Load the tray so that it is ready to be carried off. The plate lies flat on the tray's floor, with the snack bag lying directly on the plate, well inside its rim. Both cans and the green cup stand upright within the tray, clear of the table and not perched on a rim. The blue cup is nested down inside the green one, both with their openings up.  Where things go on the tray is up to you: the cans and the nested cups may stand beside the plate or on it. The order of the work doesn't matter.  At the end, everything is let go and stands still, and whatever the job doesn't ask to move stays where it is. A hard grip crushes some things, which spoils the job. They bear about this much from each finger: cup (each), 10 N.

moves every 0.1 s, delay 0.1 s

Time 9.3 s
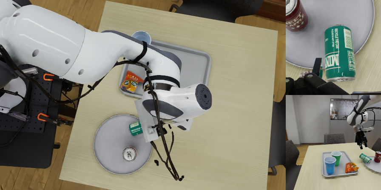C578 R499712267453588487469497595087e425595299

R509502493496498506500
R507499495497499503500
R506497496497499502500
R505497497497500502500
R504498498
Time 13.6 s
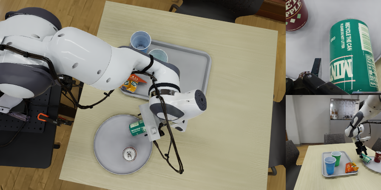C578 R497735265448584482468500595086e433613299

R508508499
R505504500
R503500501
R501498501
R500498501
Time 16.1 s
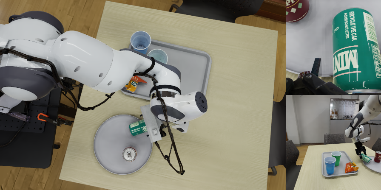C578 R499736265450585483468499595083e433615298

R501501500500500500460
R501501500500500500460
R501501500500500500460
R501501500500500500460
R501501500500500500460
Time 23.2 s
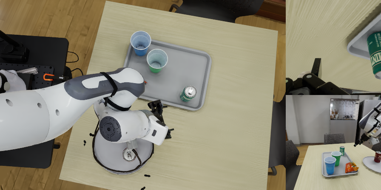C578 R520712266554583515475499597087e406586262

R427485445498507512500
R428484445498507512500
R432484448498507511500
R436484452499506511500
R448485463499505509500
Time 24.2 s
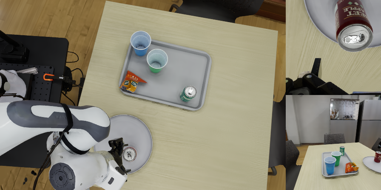C578 R484708234537593505487500599087e388570267

R501494507
R502493506
R502493505
R502495504
R501497503
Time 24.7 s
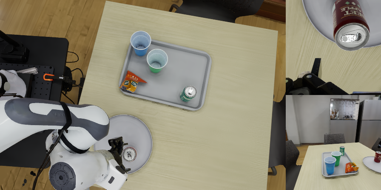C578 R484707235537593506486499599087e388570268

hold
hold
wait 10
R501515499
R502529498
R503545498
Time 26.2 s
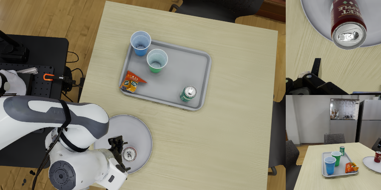C578 R484708236536593506486499599087e389571267

R505556496
R507555496
R510549495
R511537495498499497500
R512527495498499497500
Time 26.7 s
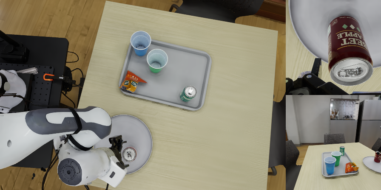C578 R482725236535593507487497599087e394578259

R511516495498499497500
R510508495498499498500
R510503495498499498500
R509501495498499498500
R508501496498499498500
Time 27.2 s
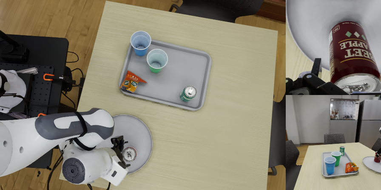C578 R483728236536593507488498599087e397582256

R507502497
R506502498
R504503499
R503502500
hold
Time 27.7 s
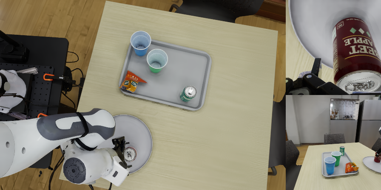C578 R485729235537593506486500599087e397583255

hold
hold
hold
hold
hold
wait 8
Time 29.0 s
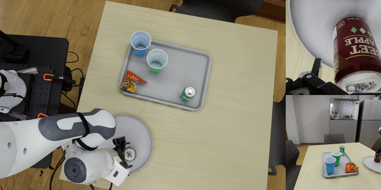C578 R485729235537593506487499599087e398584255

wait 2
R499499500500500500460
R499499500500500500460
R499499500500500500460
R499499500500500500460
R499499500500500500460
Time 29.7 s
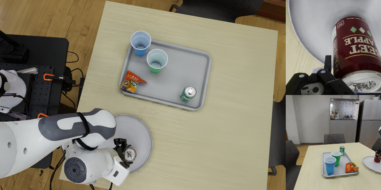C578 R485729235537593506487499599058e398584255

R498499500500500500460
R498499500500500500460
R499499500500500500460
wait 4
R499487500
R500476501
R508460513500499500490
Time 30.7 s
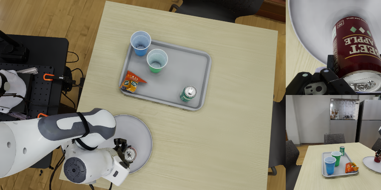C578 R485728235538593505487500599058e397582257

R515448526501498501490
R526448547501497501490
R535452563501497501490
R541463574501497502490
R543473577501497502490
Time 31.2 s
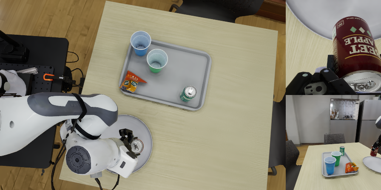C578 R496711250539592507482500598058e396574269

R544479574501496503490
R547482570500496502490
R550483566500496502490
R553483565500497502490
R554483566500497502490
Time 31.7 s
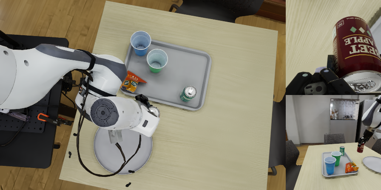C578 R511703280538592510475500597058e401572284

R556485567500497502490
R557488567500496502490
R558491567499496502490
R560493566499496502490
R561494566499497502490
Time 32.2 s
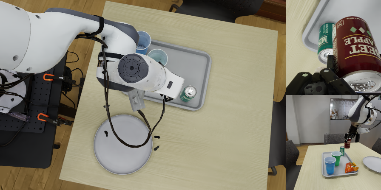C578 R527694307537592513469499595058e407575295

R562495567498497502490
R563496567498497502490
R562506566498497502490
R562516564497497502490
R555541551497497502490
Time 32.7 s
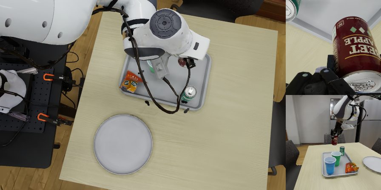C578 R544689335536592517463497593058e416584304

R548562540496498501490
R536581523496500501490
R527592510496501501490
R522584503497501500490
R519572499497501498490
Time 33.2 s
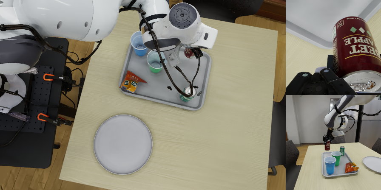C578 R552711346532593518461496592058e427601310

R517554499497501498490
R515541500497500498490
R514530500497500498490
R513524500496500498490
R511519500496500498490
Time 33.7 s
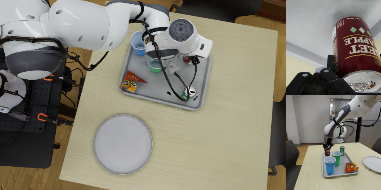C578 R554724345533593518462496592058e431612311

R509516500496500498490
R508513500496500498490
R508512500496500498490
R507512499496500498490
R507513499496500498490
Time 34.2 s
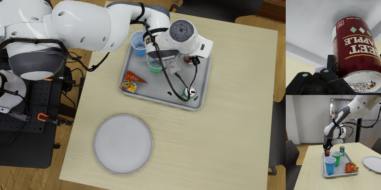C578 R555725346533593517461497592058e432614311

R506512500497500499490
R504510501
R503505500
R502500499
R501498498
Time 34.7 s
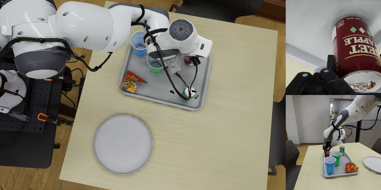C578 R556729346534593515461500592058e433617313

R500497499
R498498499
R497499500
R497500500
R497500500
R497500499
R497500499
R497500500
R497500500
R497500500
R497500500
R497500499
R497499500
R498499500
R498499500
R498498500
R498498500
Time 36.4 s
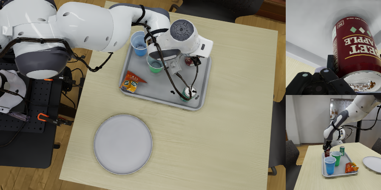C578 R556729345534593515461500592058e433617313

R499498500500500500529
R499498500500500500529
R499499500500500500529
R499501500500500500521
R498504500500500500512
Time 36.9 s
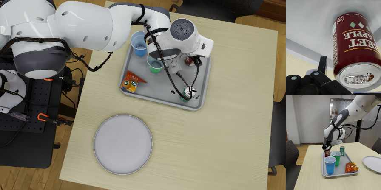C578 R557727346535593515461500592084e433616313

R498505500
R499504500
R501502500
R502501500
R503500500
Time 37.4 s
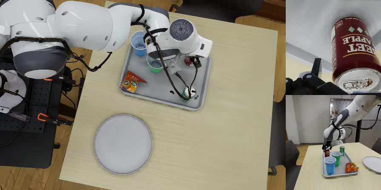C578 R556728345534593515461500592087e432616313

R503500500
R503500500
R503500501
R502490501
R500479501
R490463501497504503500
R478449500494508505500
R454448500487516511463
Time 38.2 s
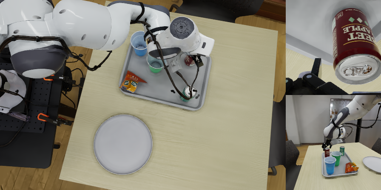C578 R556721346535593514464500593087e430611315

R435450499481522515463
R420460499477528518466
R413469498476531518476
R416477495476531517486
R422482492477529516500
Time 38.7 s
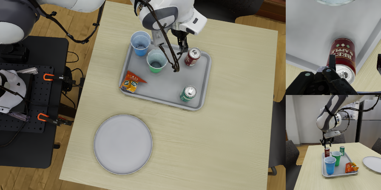C578 R532708348514598483491518598049e420597327

R437486491481524513500
R450487491484520510500
R470489492489513506500
R484490494493507503500
R494491496495504501500
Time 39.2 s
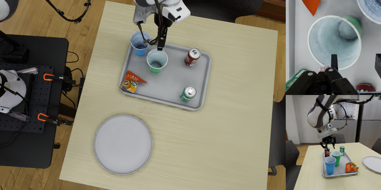C578 R515706347496594466510534593049e414593334

R497491497496502501500
R498491498497501500500
R499491500497501500500
R499492501
R500494502
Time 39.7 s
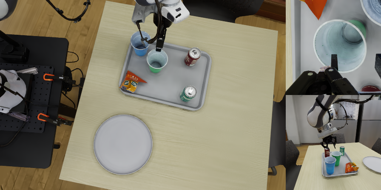C578 R514705346495593464512536592049e414593334

R501497501
hold
R501501499
R501502499
R501502500
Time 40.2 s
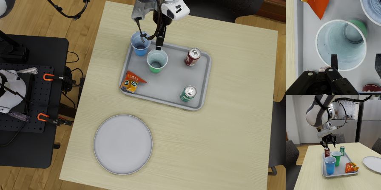C578 R514704346495593463512537592049e413593335

R501502500
R501502500
R501502500
R501502500
R501502500
R501502500
R501502500
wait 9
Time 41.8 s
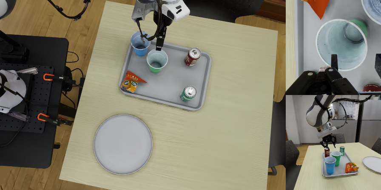C578 R514704346495593463512538592049e413593335

R500503502
R500506502
R501509502
R501511502
R502512502
R503512502
R503511503
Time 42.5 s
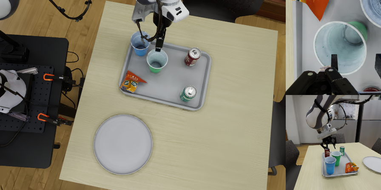C578 R514707346494592462511538592049e414595335

R503511503
R503511503
R503511503
R503511503
R502511503
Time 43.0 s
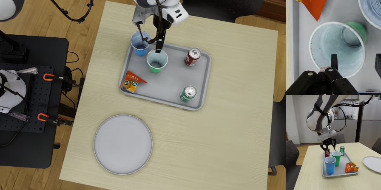C578 R514711346494592462511538592049e415597336

R502511503
R502512503
R502512503
R502512503
R502511504
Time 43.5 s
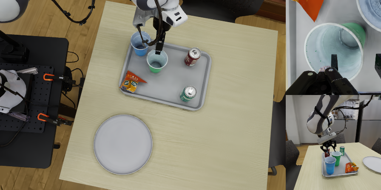C578 R514715346495592462510539592049e416599336

R502511504
R502511504
R502512504
R502512503
R502511503
